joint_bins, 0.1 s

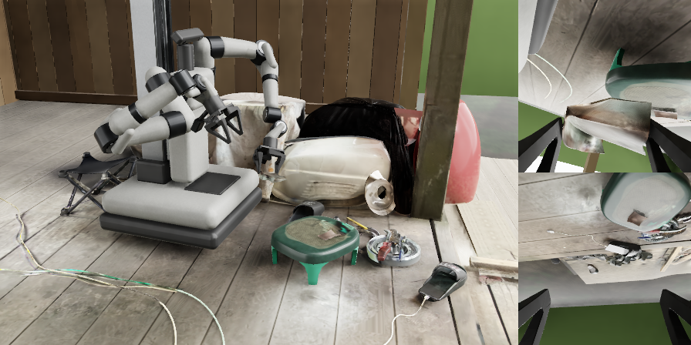R joints 47 76 109 -141 21 -68 -91, 276 -261 480, 57 0 -82, 3 100 2, 89. L joints -82 47 -115 -111 -100 -4 7, 290 32 259, 13 -64 -76, 82 50 -28, 66. Camera 853 -1665 912, -31 89 -34, 94 33 0

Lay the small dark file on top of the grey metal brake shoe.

126 128 125 129 126 129 129 253 128 128 128 128 128 128 128 142
